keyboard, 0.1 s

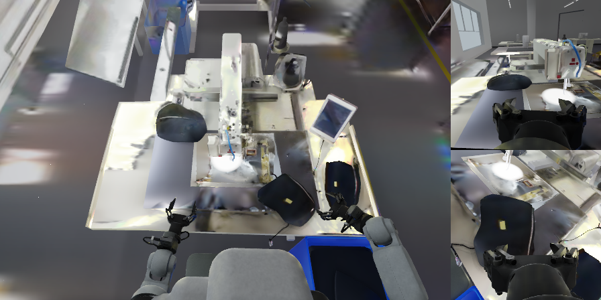R 418 1180 377, -37 73 57, 63 -25 73, 89. L -190 1139 371, 18 27 95, 98 0 -18, 89. Camera 1350, -1 88 48, 100 1 0

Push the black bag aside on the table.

R> d9 f9 w6 k3 q4 l4
